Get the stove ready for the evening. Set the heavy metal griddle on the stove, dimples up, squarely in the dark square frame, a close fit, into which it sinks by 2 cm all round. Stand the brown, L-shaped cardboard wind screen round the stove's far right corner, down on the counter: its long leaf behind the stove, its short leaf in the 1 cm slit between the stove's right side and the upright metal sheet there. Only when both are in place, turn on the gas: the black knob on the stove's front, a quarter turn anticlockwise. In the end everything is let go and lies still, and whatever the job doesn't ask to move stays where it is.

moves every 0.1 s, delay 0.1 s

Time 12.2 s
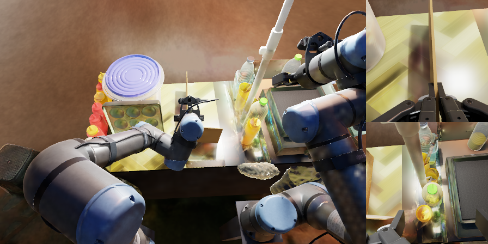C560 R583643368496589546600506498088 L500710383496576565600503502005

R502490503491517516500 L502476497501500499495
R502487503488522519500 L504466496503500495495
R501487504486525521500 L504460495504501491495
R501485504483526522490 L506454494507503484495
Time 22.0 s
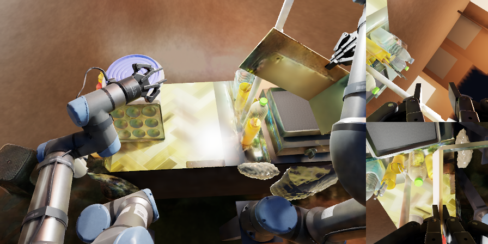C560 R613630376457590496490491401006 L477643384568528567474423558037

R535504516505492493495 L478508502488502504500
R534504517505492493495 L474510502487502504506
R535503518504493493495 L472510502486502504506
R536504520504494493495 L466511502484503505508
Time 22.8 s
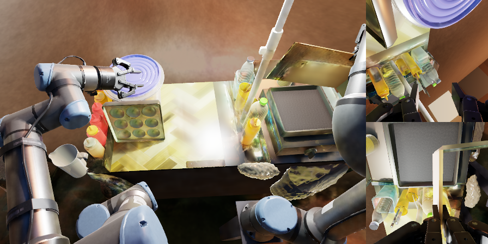C560 R639633388475597499507500400006 L454652386566560545487450586046

R543506532503498491495 L427525499468504507500
R544509541502500491495 L422527498466503508500
R543512548502500490495 L421529497465502508500
R531517556501503491495 L432530497469501507500
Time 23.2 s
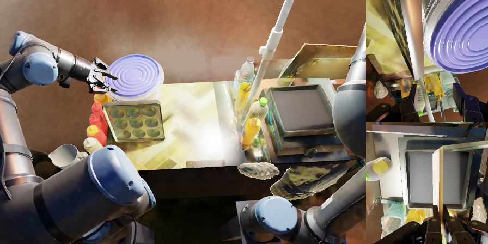C560 R655635400486599501509502400006 L428661387560579513495487599048

R519520558501504491495 L444530497473501506500
R499529561500506493495 L466528496481501505500
R488536562500507494495 L478525496486501504500
R479547555499507496495 L493520496493500502500
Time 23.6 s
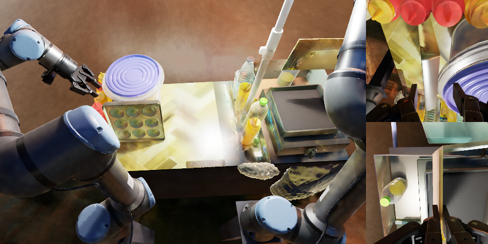C560 R662644420496600502504502400006 L409672386553584487497517598048

R478553547499506497495 L497517498496500501500
R483557532499504499495 L502513498
R487557523499503499495 L504511498
R494551513 L504507498
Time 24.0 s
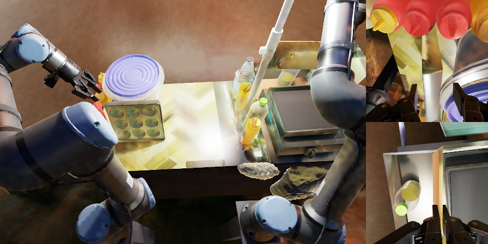C560 R655662436500600501497501400006 L408678386551584483497522597048

R496546509 L503504498
R500536505 L501501499
R500530503
R500520501
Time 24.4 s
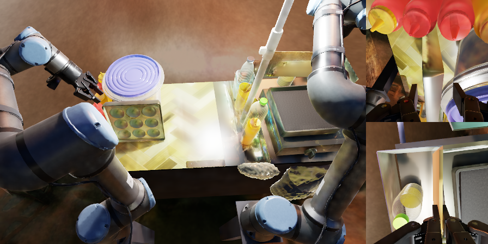C560 R655678439500600500496500400006 L409679385551584482497522597048

R500514501
R500506500
hold
hold
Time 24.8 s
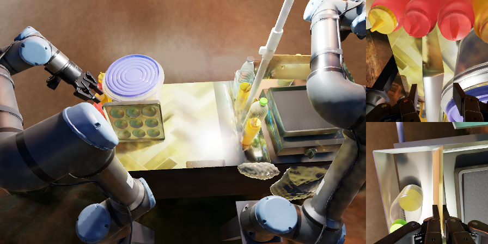C560 R655682439500600500496500400006 L409679385551584482497522597048

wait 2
R502502500
R503504498
R504507498
R504509497
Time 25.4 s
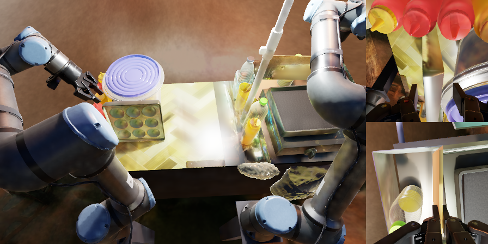C560 R655683439500600500496500400006 L409679385551584483497522597048

R503510499
R501512499
R500511500
R500511500
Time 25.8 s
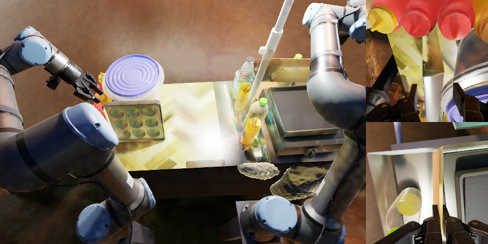C560 R656688438500600500496500400006 L409679385551584483497522597048

R500512500
R500513500
R500520500
R500526500
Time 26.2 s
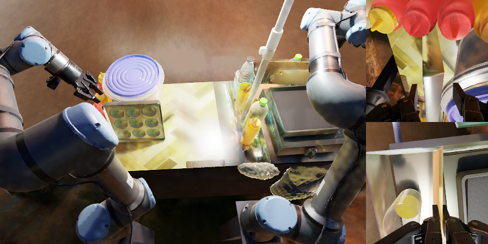C560 R656692438500600500496500400006 L409679385551584483497522597048

R500533500
R500534500
R500532500
R500530500
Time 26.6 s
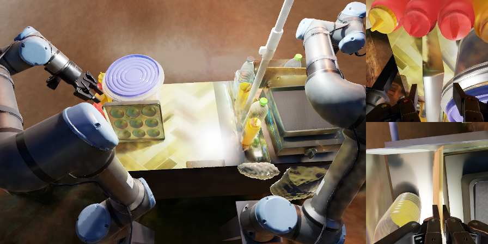C560 R656703439500600500496500400006 L409679385551584483497522597048

R500523500
R500517500
R500511500
R500509500
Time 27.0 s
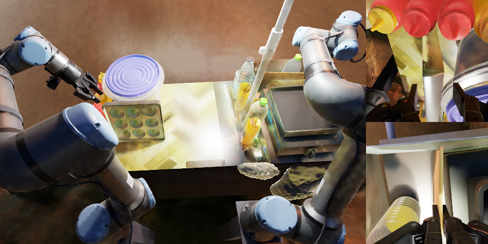C560 R656710439500600500496500400006 L409679385551584483497522597048

R500506500
R500503499
R500502499
hold
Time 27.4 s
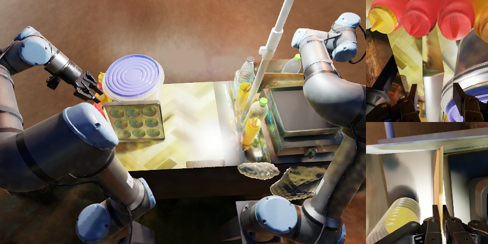C560 R656711439500600500496500400006 L409679385551584483497522597048

hold
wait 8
R500502499500501500519
R500502499500501500519
R500502499500501500519
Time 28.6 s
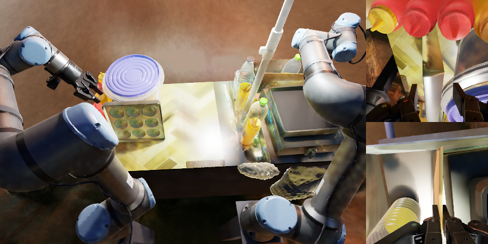C560 R656712438500600500496500400011 L409679385551584483497522597048

R501500500500500500508
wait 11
R500495500 L501502500
R500491500 L502504499
R500484498 L505510498499500500500
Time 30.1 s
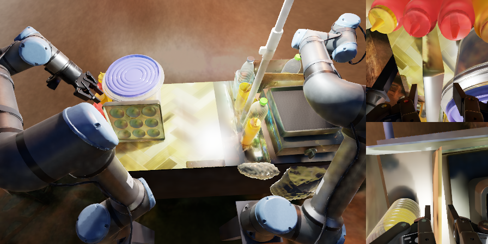C560 R656712438500600500495500400024 L409679385551584483497522597048

R499479496 L507513498
R499470489 L509519497
R498464483 L510522496
R495453466 L511522496
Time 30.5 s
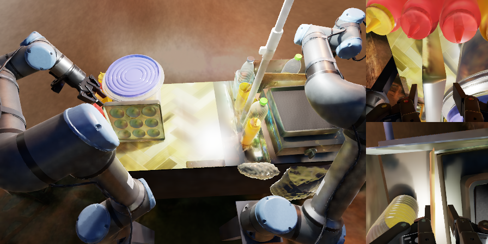C560 R656704436500600500495500400024 L411685384551584482497523597048

R492447452500499500500 L511521496
R486444434 L508514494502499501500
R482445427499499500500 L505508491504499501500
R473451420 L502501489506499501500
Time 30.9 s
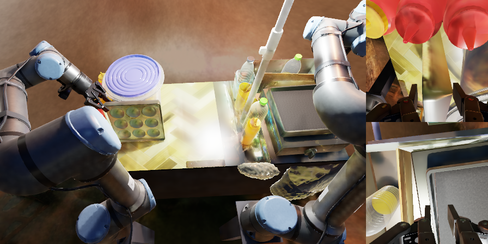C560 R651686418500600500496500400024 L415691382551584483496522597048

R468454421500499500500 L501499489506500500500
R454461424500498500506 L502498488506500500500
R446464428500498500506 L501498488506500500500
R432471438500499500510 L501499488507500501500
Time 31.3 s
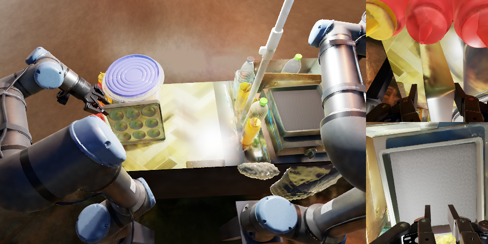C560 R637671391500600499497499400027 L415691377551585490495515599048

R426475444 L501498488507500501500
R416481455500499500508 L502498488507500501500
R413484460 L501498488506500500500
R408488469499498500507 L500499491505501500500
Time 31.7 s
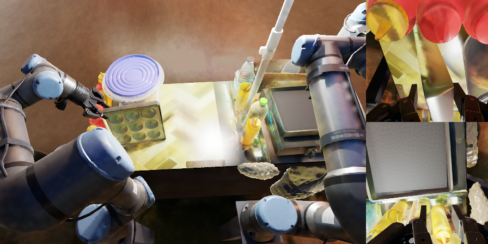C560 R610663372500600498498498400036 L415690373550586497495506600048

R407489473 L500499493503501500500
R405491479500499500507 L500500497
R405492482
R404494485500499500507
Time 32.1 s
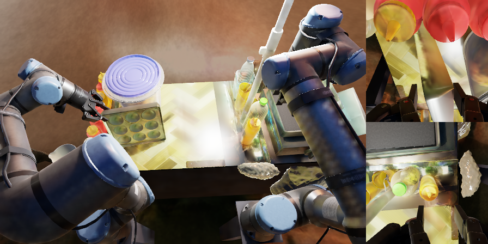C560 R576659365500600498499498400043 L415690371550586500496503600048

R404494487
R403494490499499500507
R403495493
R403497496499499500507
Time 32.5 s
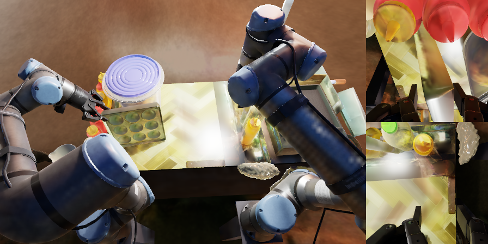C560 R541657362501600497500497400050 L415690371550586500496503600048

R403498498
R402500501
R402502503
R402505506500499501500
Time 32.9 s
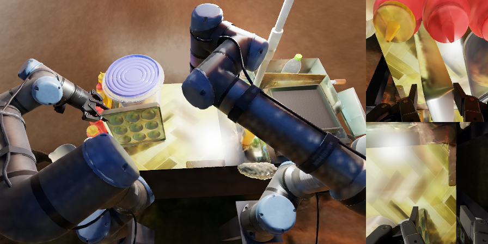C560 R506657363501600496501496400055 L415690371550586500496503600048

R403507507
R406510509499498500500
R408513510
R417518511
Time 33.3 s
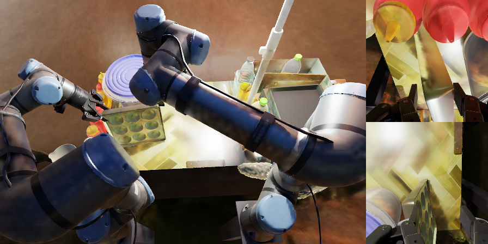C560 R472660368500600496502496400055 L415690371550586500496503600048

R424521510
R442523508
R454523505499499501500
R472522502
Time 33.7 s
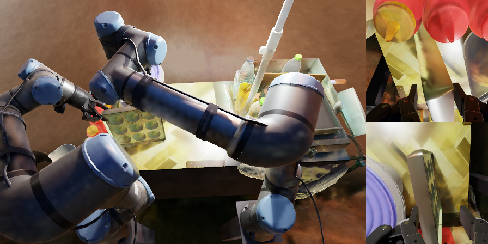C560 R447667372501600496503496400055 L415690371550586500496503600048

R480519501
R489515500
R493513500
R496508500
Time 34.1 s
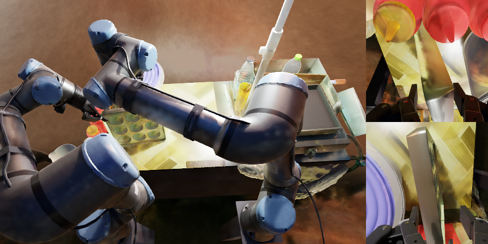C560 R440674373500600495503495400055 L415690371550586500496503600048

R498506500
R498502499
hold
hold
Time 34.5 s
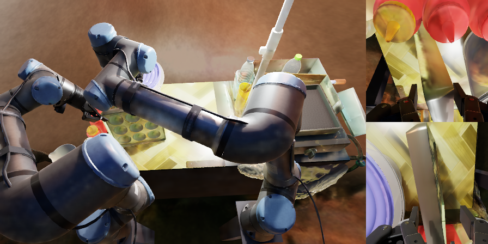C560 R439676373500600495503495400055 L415690371550586500496503600048

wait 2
R499502501500499500500
R499504502499498500500
R498510504498494499500
R498513506497492499500
R498517507497491499494
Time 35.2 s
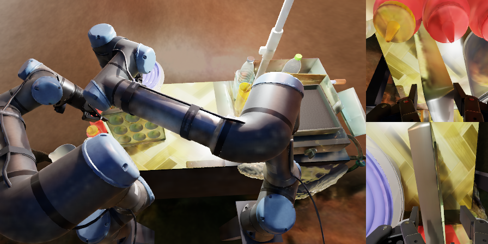C560 R439678374501600493508493401055 L415690371550586500496503600048

R498518507496492500494
R498518505497494500494
R499517503498496500500
R500516500
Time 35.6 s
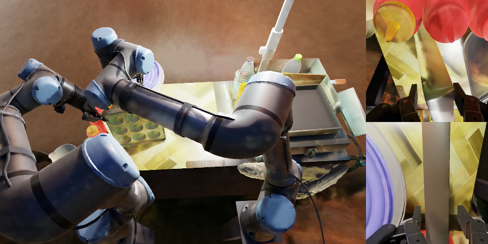C560 R438684376502599489517489402049 L415690371550586500496503600048

R501517499
R501516498
R501516498
R500513498
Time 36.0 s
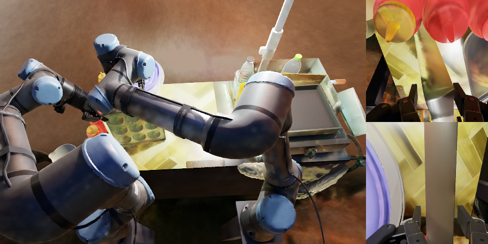C560 R438690376502599489518489402049 L415690371550586500496503600048

R500510499
R500505499
R501503500
hold
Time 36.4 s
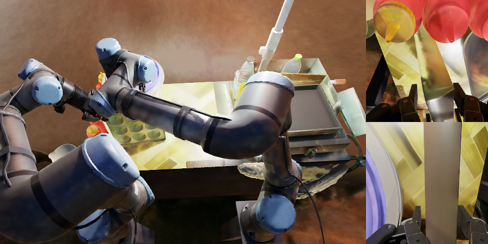C560 R438693375502599489518489402049 L415690371550586500496503600048

hold
hold
R500500500500500500460
R500500500500500500460
R500500500500500500460
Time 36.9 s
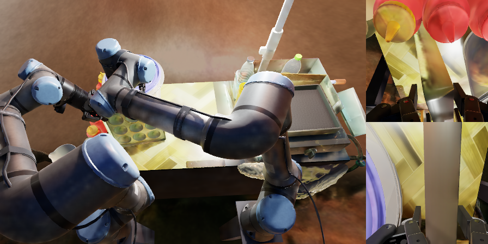C560 R438693375502599489518489402042 L415690371550586500496503600048

R500500500500500500465
R500500500500500500464
R500500500500500500464
hold
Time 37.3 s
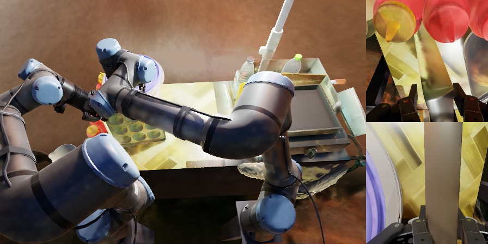C560 R438693375502599489518489402036 L415690371551586500496503600048

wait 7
L498495501
L496491501
L489480502
L484473502
R501498499 L478466502499495504500
R501496498 L476465501498491508500
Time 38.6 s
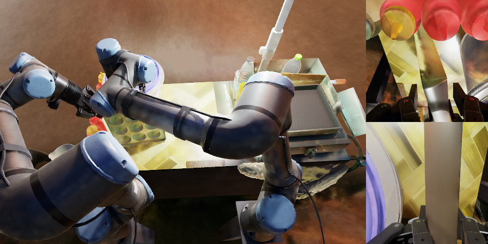C560 R438693375502599489518489402036 L411683372550586500496503600048

R503492496 L475468500495482515493
R505489494501499500490 L475472499493476520493
R512484491501496501490 L477476498491472524491
R518483489501493502490 L477477498492472524500
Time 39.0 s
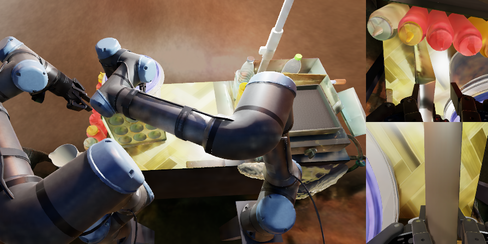C560 R440691374503599489518489402036 L402673372532595504472506596041

R529483486501488502490 L481479498493476521495
R535485485502484503490 L483482498494478518500
R544488484503479503490 L489487499495485513500
R547490485503477504490 L492491500497490509500
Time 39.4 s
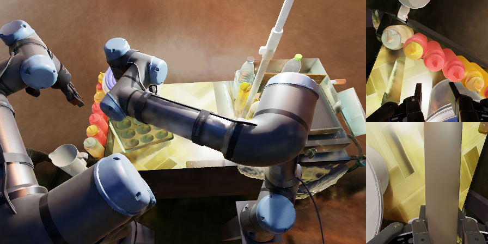C560 R450687369502600491534491406036 L395666371506600501444502583036

R551494487503473503490 L497496500499496504500
R551495489503471503490 L499497500
R552496492503467503490
R551496494503465503490
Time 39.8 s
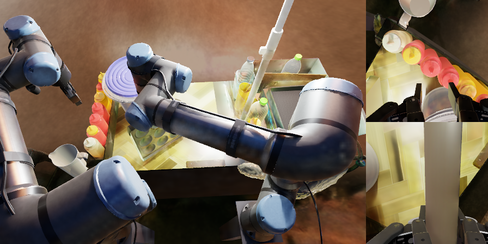C560 R468685363502600495563495423036 L394664371500600500439500579036

R547497499502463503490
R543498502502462502490
R537498506502462502490
R534498508502461501490
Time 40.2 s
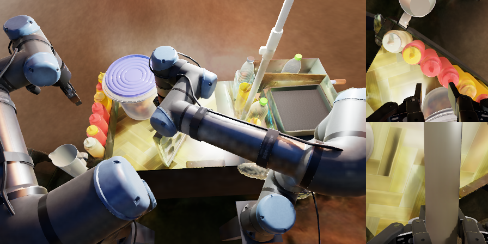C560 R485685361501600498591498459036 L394664371500600500439500579036

R529498511502461501490
R527499512502461501490
R525500513502462501490
R522499515502462501490
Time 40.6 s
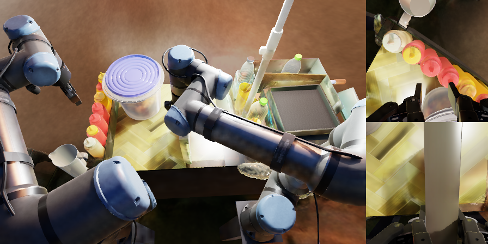C560 R496686364501600500600499507036 L394664371500600500439500579036

R520499516502462500490
R518499518502461500490
R515500519503462500490
R513501521503461500490
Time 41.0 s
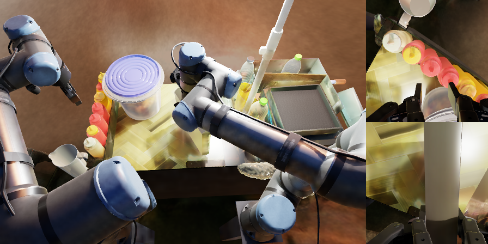C560 R503686370500600502585499553036 L394664371500600500439500579036

R511502522503462499490
R510502524503462498490
R506501524504464498490
R504501524504466498490
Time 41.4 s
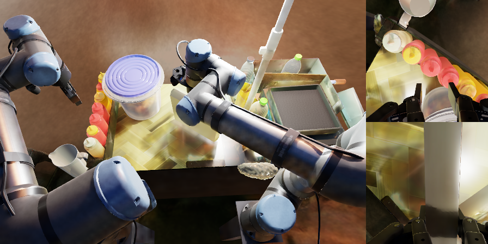C560 R508687377501600505551495586036 L394664371500600500439500579036

R502501521503471498490
R502501520503475498490
R501500516503480499490
R500500514503483499490
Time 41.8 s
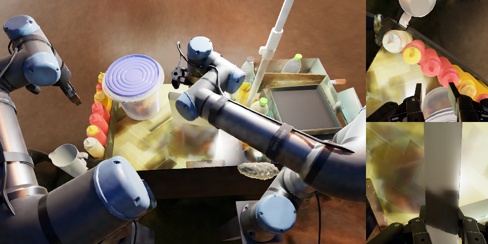C560 R510689384501600509517491598036 L394664371500600500439500579036

R499499509502489500490
R499499507501493500490
R499498504
R499498502
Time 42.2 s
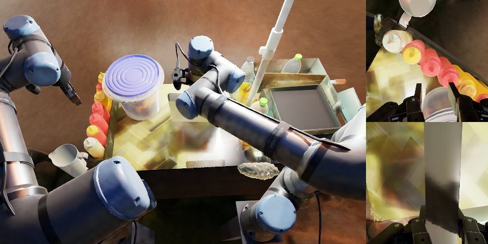C560 R510689387500599510503490599036 L394664371500600500439500579036

R499498501
R499498501
R499498501
R499498501
R500498501
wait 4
R500500497501500500490
R500501495503500500490
R500502487506500499490
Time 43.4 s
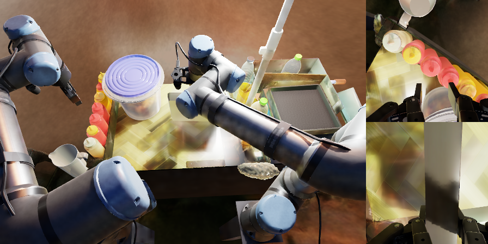C560 R510688387500599511503489599036 L394664371500600500439500579036

R500504482509500499490
R500506472513500500490
R501508468516500501490
R501511462518500500490
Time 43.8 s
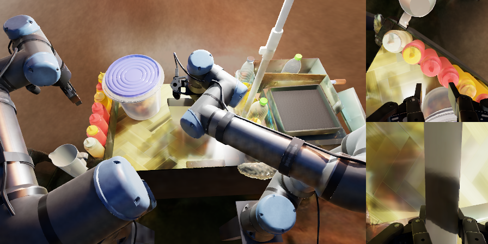C560 R509690380501597524503476597036 L394664371500600500439500579036

R501513462519500500490
R500515461520500500490
R501515463520500500490
R500516464520500500490
